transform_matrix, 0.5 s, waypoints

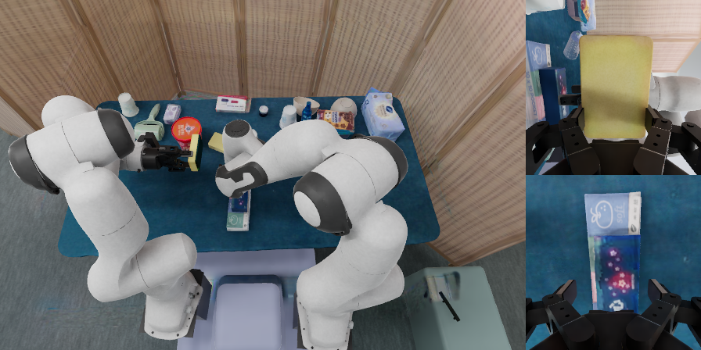R 376 75 97, 1 4 -100, 4 -100 -4, 85. L 389 233 205, 6 -100 0, -1 0 100, 64. Camera -154 -42 1141, 48 3 -88, 8 -100 1
right matrix: 0.999 0.038 0.011 0.376 0.038 -0.999 0.038 0.075 0.013 -0.037 -0.999 0.097; gripper: 0.085
left matrix: 0.998 -0.007 0.058 0.389 0.058 0.002 -0.998 0.233 0.007 1.000 0.003 0.205; gripper: 0.064

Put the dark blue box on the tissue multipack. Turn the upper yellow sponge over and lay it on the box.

right matrix: 0.998 0.049 -0.029 0.391 0.057 -0.896 0.440 0.087 -0.004 -0.441 -0.897 0.165
left matrix: 0.998 -0.007 0.058 0.389 0.058 0.002 -0.998 0.233 0.007 1.000 0.003 0.206; gripper: 0.045
